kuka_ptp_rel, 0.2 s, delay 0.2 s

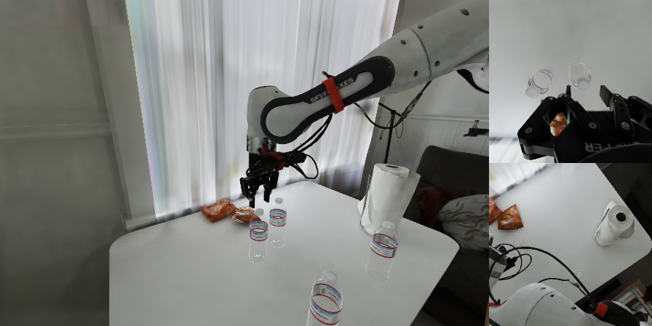R joints 12 21 13 -98 -7 119 28, 605 253 225, 0 -1 -100, 0 100 -1, 58. Camera 172 626 533, 77 -56 -30, -58 -81 1

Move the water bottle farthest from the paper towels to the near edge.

PTP_REL {A1 0.05, A2 0.74, A3 -0.12, A4 -1.15, A5 -0.25, A6 1.85, A7 0.19}
GRIP(58.0)
